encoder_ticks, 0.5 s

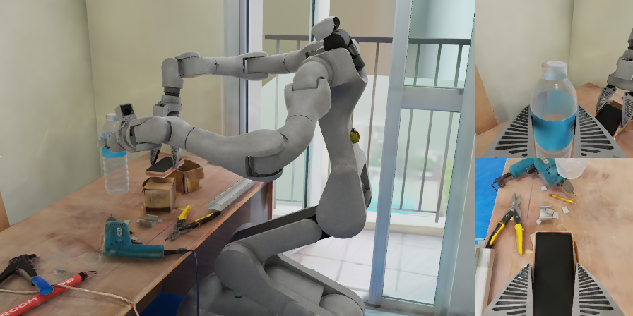R joints 2 -31 -72 -92 6 -58 76, 400 -8 146, 1 32 -95, 100 -3 0, 77. L joints 82 73 -14 -111 -65 26 -30, 453 231 295, 68 -64 -35, -69 -73 0, 80. Base. Camera -423 1683 845, 29 -89 -34, -95 -31 0
2072,1692,1229,1002,2122,1385,2913,77,2977,2879,1887,781,1308,2343,1709,80,0,0,2048

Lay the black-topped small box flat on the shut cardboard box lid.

2115,1792,1156,1125,2180,1458,2859,66,2889,2844,1938,773,1338,2385,1686,75,0,0,2048
